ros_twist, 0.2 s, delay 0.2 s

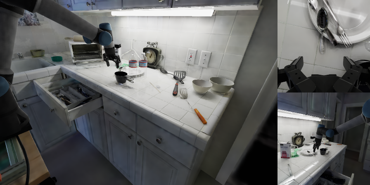R 667 87 298, 17 4 -99, 25 -97 0, 85. Camera 67 -769 620, 64 61 -47, 70 -72 2

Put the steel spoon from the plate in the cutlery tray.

twist: {linear: {x: 0.015, y: 0.010, z: -0.062}, angular: {x: 0.00, y: 0.00, z: 0.00}}
gripper: {position: 0.042}
